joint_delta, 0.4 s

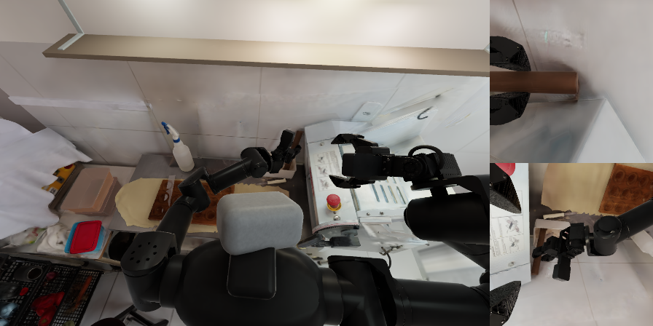R joints 1 -94 -62 -147 -45 57 69, 347 -220 467, 58 35 -73, 77 3 63, 91. L joints -64 4 -66 -75 71 29 36, 642 -195 188, 78 -48 -40, -50 -86 6, 25. Camera -18 10 942, 57 5 -82, 8 -100 0

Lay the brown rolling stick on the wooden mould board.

R500500500500500500500501 L523554499382482474536485
